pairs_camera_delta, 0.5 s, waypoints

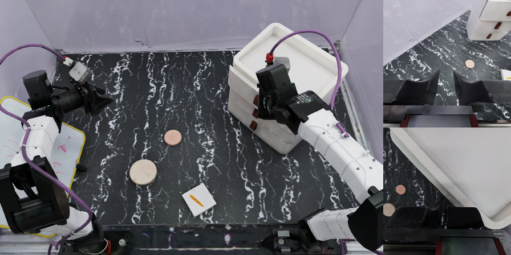R 212 -54 893, 5 -24 97, 100 2 -4, 6. L -258 -97 941, 72 -43 55, 68 61 -41, 40. Camera 950, -3 -51 -86

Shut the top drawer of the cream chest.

R: position x=+12 y=-20 z=+8 rotation rx=+2.2 ry=+1.3 rz=+0.4 grip=+1 | L: position x=+0 y=+0 z=+0 rotation rx=-0.1 ry=+0.1 rz=+0.1 grip=+1
